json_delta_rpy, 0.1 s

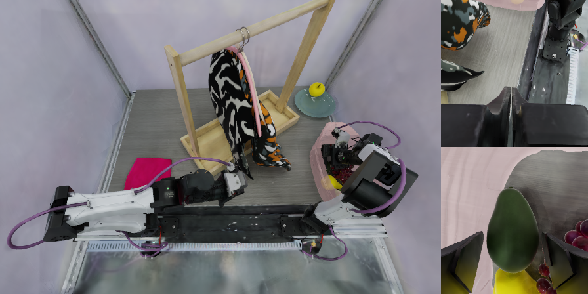R 259 -430 47, 50 28 -82, 15 -96 -24, 74. L 83 -41 220, 22 -91 -36, -97 -23 0, 0. Camera -113 16 852, 50 2 -87, -1 -100 -2

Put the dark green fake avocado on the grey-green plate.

{"right": {"position": {"x": -0.1, "y": 0.4, "z": -0.1}, "rotation": {"roll": 0.1, "pitch": -0.1, "yaw": 0.1}, "grip": 0.87}}
